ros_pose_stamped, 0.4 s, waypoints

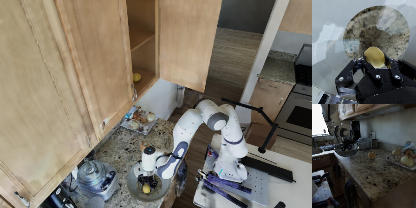R 432 396 31, 0 17 -99, -100 -1 0, 53. Camera 114 932 1273, 33 -70 -64, -91 -42 0
pose: {position: {x: 0.4317, y: 0.3958, z: 0.0309}, orientation: {x: -0.707, y: 0.702, z: 0.062, w: 0.059}}
gripper: {position: 0.0531}

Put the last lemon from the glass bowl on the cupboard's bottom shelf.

pose: {position: {x: 0.4335, y: 0.3718, z: 0.1715}, orientation: {x: -0.685, y: 0.722, z: 0.061, w: 0.083}}
gripper: {position: 0.0136}
